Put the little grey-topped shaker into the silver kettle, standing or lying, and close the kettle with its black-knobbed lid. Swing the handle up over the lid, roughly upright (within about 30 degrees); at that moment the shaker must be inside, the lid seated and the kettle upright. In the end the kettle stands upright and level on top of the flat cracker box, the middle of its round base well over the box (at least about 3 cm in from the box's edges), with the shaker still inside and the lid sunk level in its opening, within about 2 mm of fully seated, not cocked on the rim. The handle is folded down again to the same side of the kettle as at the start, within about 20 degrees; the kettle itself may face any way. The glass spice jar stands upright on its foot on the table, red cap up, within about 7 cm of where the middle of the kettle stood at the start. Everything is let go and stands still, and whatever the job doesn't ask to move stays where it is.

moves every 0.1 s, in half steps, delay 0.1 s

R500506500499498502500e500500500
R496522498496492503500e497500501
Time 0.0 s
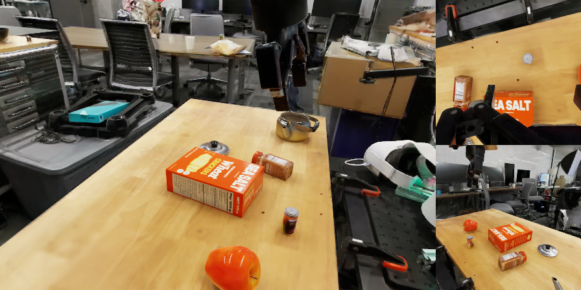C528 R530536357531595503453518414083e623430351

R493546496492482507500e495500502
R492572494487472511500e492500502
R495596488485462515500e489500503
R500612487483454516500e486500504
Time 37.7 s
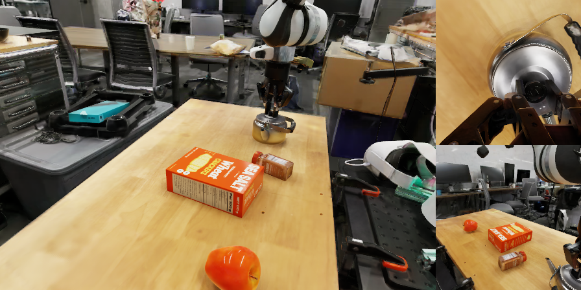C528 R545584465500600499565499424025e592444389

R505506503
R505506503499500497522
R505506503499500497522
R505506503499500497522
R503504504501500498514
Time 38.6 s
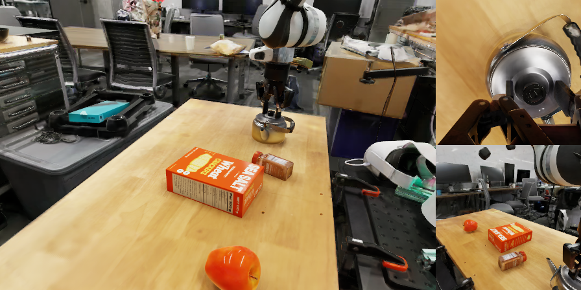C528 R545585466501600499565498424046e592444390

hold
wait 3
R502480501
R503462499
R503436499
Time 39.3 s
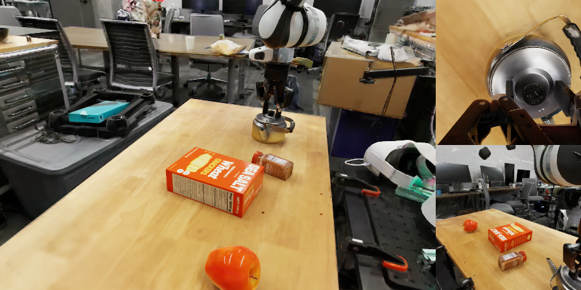C528 R545584466502600499565498424046e592444389

R499412497
R504422488508498502500
R510444478519496503500
R522470462530492503500
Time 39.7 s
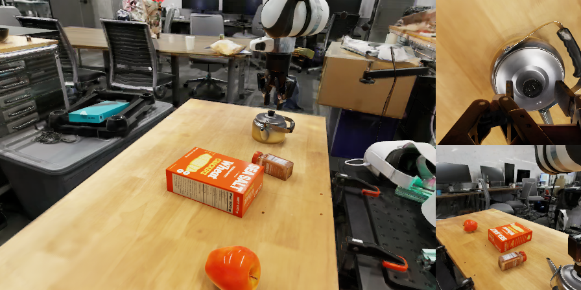C528 R546576468503600502566500425046e595441386

R528490452539488503500
R533496443544486503494
R533496438545486506494
R528490443539488507494
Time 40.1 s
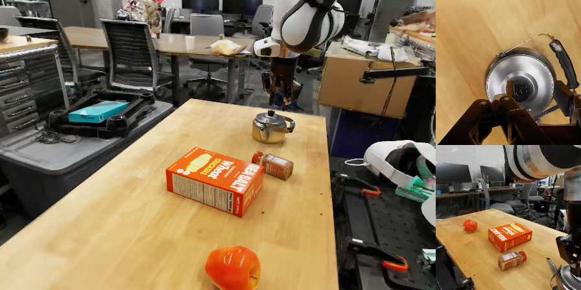C528 R551577464506597525571513431040e599438381

R521488448529492509500
R515488451526492511500
R508486459521494511500
R506490458522492510500
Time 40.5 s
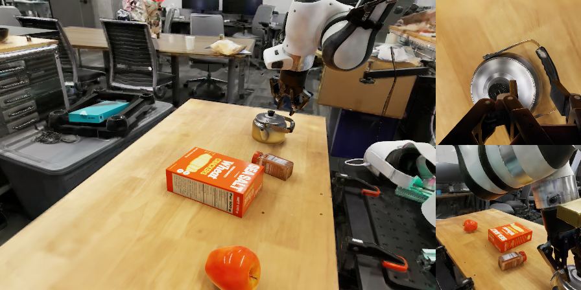C528 R555578460505591542575524438039e603436378

R504490463518494509500
R506494458525492509500
R513496455533490506500
R521498452540488505500
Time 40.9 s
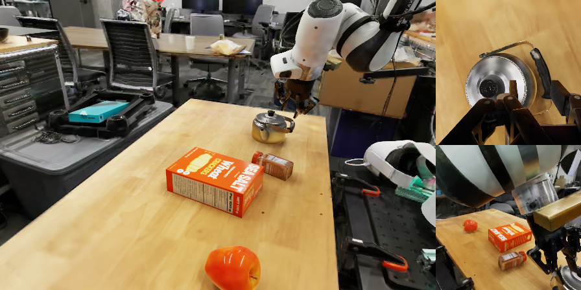C528 R558578456502584554578533446039e604435376

R520504454545488506494
R511508458542488506494
R502506462531492505500
R497510471522494505500
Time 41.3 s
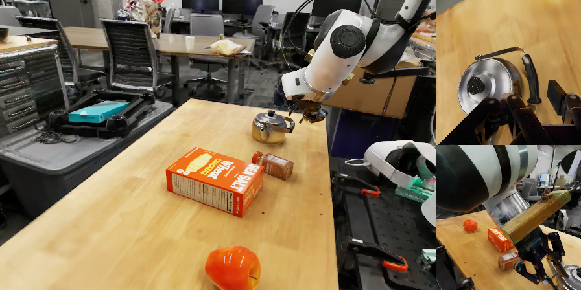C528 R562580453498570572580544460032e602435374

R499514481517494502500
R500518487515496501500
R502522488513496500500
R501526485512496499500
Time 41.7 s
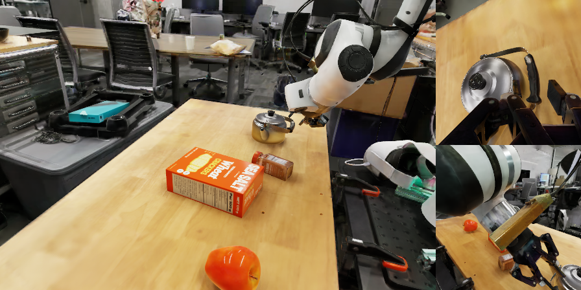C528 R561581453496562578581548466032e599436373

R501526485512494499500
R501524485509496500500
R501518485
R502512483
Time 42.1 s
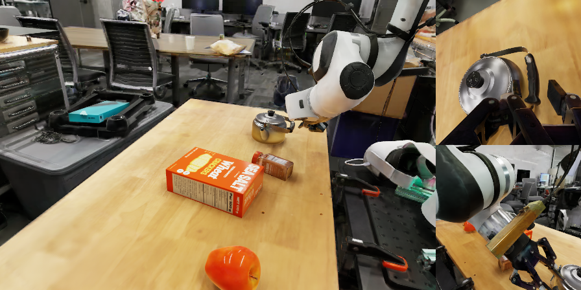C528 R562584453495558581582550470032e594438374

R501508485
R500504484
R500502487
R503502490
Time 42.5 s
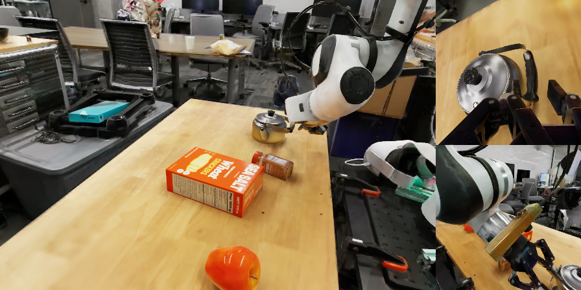C528 R561585452494558581582550470032e593438373

R504500493
R502498496
hold
hold
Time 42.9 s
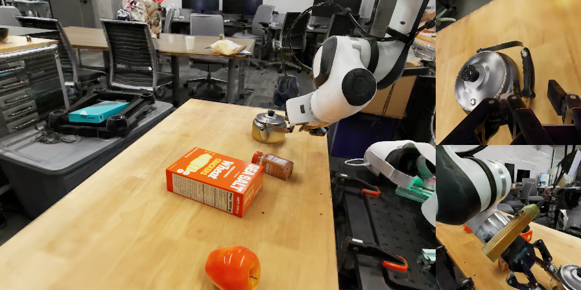C528 R561585451494558581582550470032e593438373

hold
hold
hold
hold
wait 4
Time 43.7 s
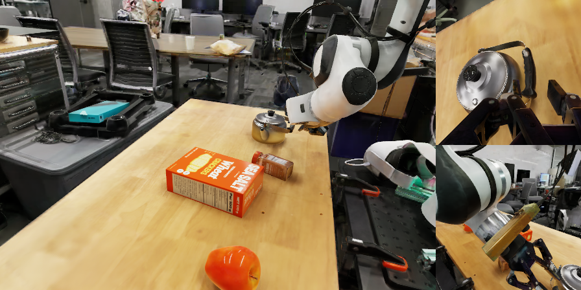C528 R561585451494558581581550470032e592438374

hold
R501516523
R499532545
R498540555
R496548559
R494548545
R492546532
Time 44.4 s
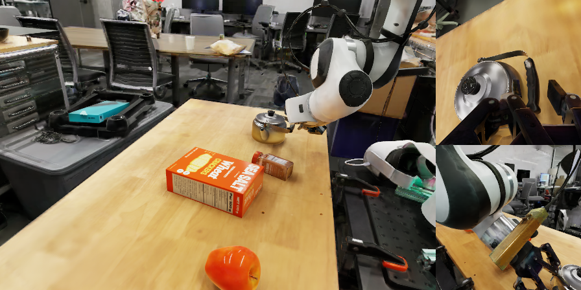C528 R562587458494556583581551471032e589441376

R491540520
R490534515494498499500
R491528513493498501500
R490522510493500501500
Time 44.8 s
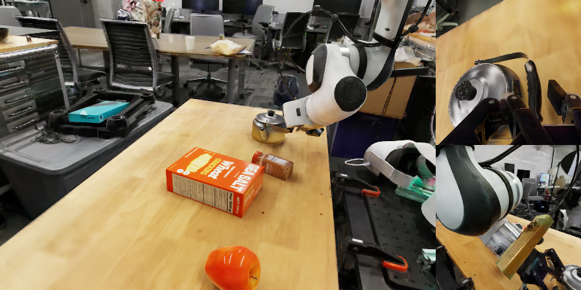C528 R562589460494556583582550472032e585443377

R491520509493500501491
R493520505494500499491
R494520506494500499493
R495520504
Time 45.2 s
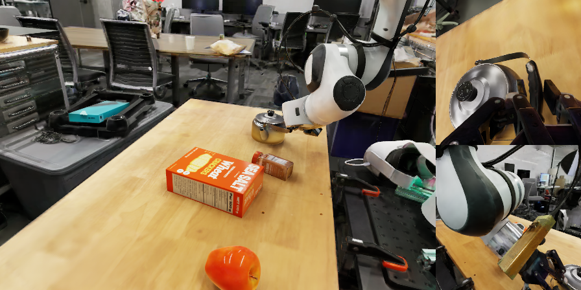C528 R561589460494556583581551471023e585443377

R495520504
R495518504
R497514505
R498510504
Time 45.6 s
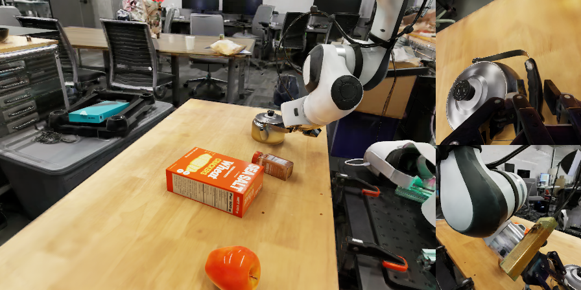C528 R561591461495558582582549470023e584444378

R497506501
R499506497
R500506496499498502477
R500506496500500500477
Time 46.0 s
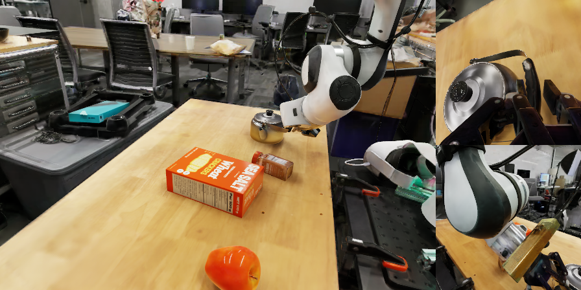C528 R561591461494557582581550470021e583445378

R503506495498500499479
R504506493498500499481
R504506493498500499482
R504506493498500499482
R504506493
R504506493
R504506493
R504506493
R509498491493500483490
R515490490487500468490
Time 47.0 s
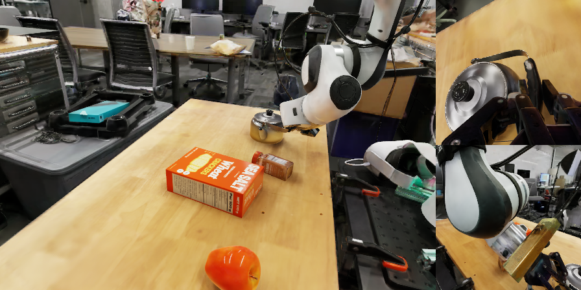C528 R560591461494558582582550471018e584444378

R515480490481500454490
R515470490479500446490
R513462489478500443490
R512458490478498443490
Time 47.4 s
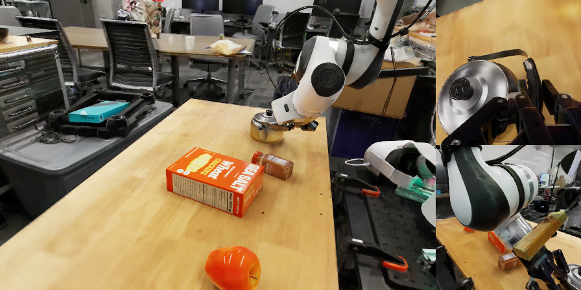C528 R560588461509564577590527466018e585443377

R506456492477498445490
R506456494477496445490
R503456495478496443490
R502454496478496443490
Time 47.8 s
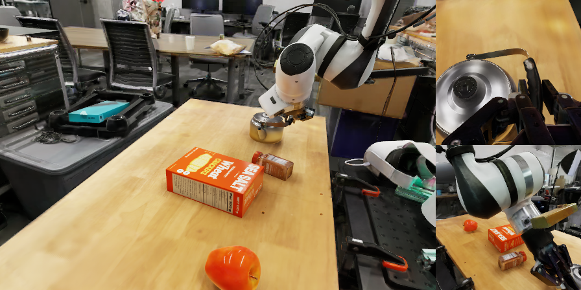C528 R560584462526567569594500465018e586442375

R498454495479498441490
R496456495479498441490
R494458499479498441490
R490460502480500440490
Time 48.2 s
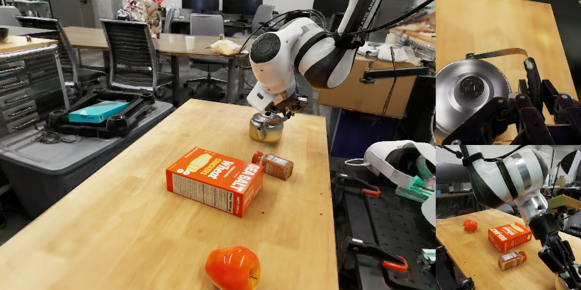C528 R558579462543564564590472468018e583443374

R489462503480500440490
R486464504478502439490
R484468505478502439490
R482470504477502438490
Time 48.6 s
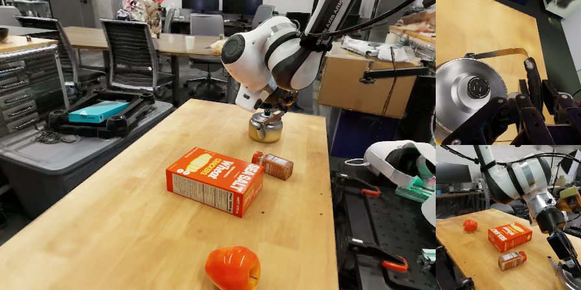C528 R554575463558556559580447472018e576448374

R482474504476504439490
R480476503476504439490
R478480504476506439490
R476484503474506438490
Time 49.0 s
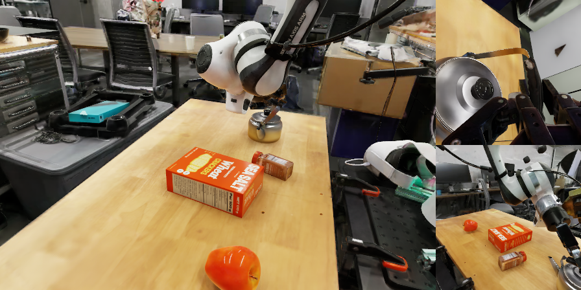C528 R550571465571542556562425478018e567457375

R485474499479506455490
R493466496484508471490
R499434488488508484490
R502400479490508490490
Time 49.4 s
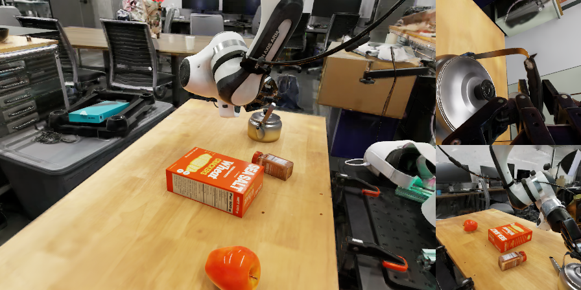C528 R547569467577533554549415482018e562463376

R491370452490508493490
R481352424492508494490
R488376425491508495490
R485406413491506495490
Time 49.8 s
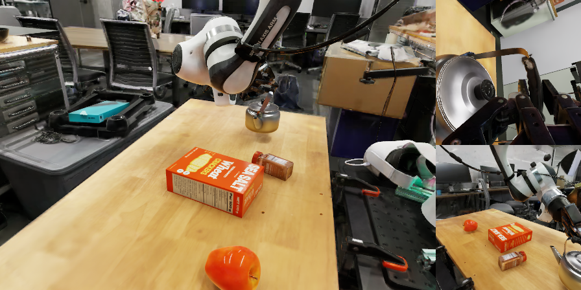C528 R542556463578532554548414481018e564460373

R486434407489506494490
R486448399490508493490
R481454395491508491490
R476456392493508492490
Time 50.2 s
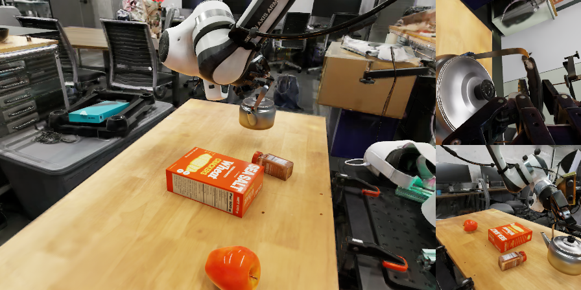C528 R536553452578533554548414483018e565457369

R473458393494508494490
R472460395496510495490
R471462396498510495490
R470462398498510495490
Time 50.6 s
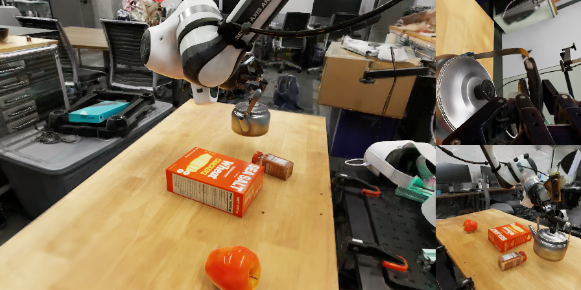C528 R529552438577534554548414485018e564458365

R470466398499510493490
R469466397499510493490
R469466397499510493490
R466466398499510493490
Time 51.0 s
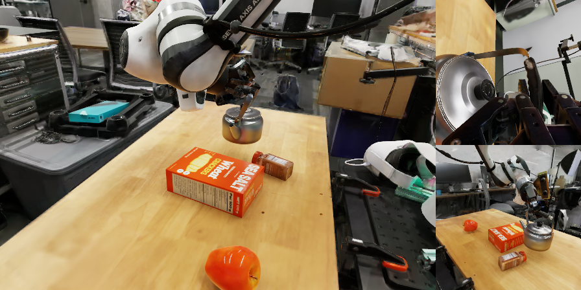C528 R523552425577534554548414485018e561460360

R466464398498510495490
R466464398498510495490
R466464398498510492490
R465464395498510492490
